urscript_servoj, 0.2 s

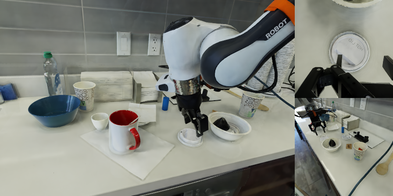R joints -20 12 35 -133 -32 126 -29, 464 65 66, -9 -36 -93, -94 34 -4, 66. Camera 217 506 395, 67 -60 -44, -64 -77 8
servoj([-0.3405, 0.2073, 0.6159, -2.3137, -0.5659, 2.2056, -0.5147])
rq_move(54)

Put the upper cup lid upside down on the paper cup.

servoj([-0.5230, 0.1175, 0.6099, -2.4536, -0.1655, 2.5436, -0.8250])
rq_move(1)
